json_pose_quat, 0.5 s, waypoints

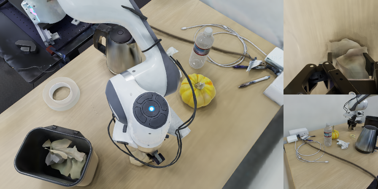R 731 -186 28, 0 0 -100, 98 -20 0, 54. Camera 825 -312 743, -30 34 -89, 75 66 0
{"arm": {"position": [0.731, -0.186, 0.028], "rotation": [0.003, -0.775, -0.631, 0.000], "gripper": 0.054}}

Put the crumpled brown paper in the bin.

{"arm": {"position": [0.709, -0.210, 0.189], "rotation": [0.004, -0.674, -0.739, 0.002], "gripper": 0.015}}
